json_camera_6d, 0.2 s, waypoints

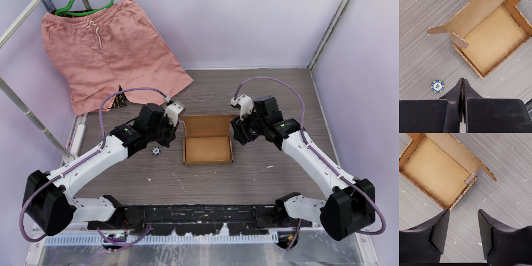R 151 -2 902, -47 -8 88, 74 -58 34, 44. L -96 10 898, 48 -14 87, 78 53 -34, 0. Camera 944, -1 -50 -87
{"right": {"position": [0.151, -0.002, 0.902], "rotation": [-0.483, -0.810, -0.333, 0.739, -0.581, 0.341], "gripper": 0.044}, "left": {"position": [-0.096, 0.010, 0.898], "rotation": [0.413, -0.837, -0.358, 0.776, 0.529, -0.343], "gripper": 0.000}}

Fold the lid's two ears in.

{"right": {"position": [0.148, -0.016, 0.888], "rotation": [-0.481, -0.789, -0.382, 0.726, -0.603, 0.331], "gripper": 0.045}, "left": {"position": [-0.081, -0.007, 0.886], "rotation": [0.398, -0.843, -0.361, 0.807, 0.509, -0.300], "gripper": 0.000}}
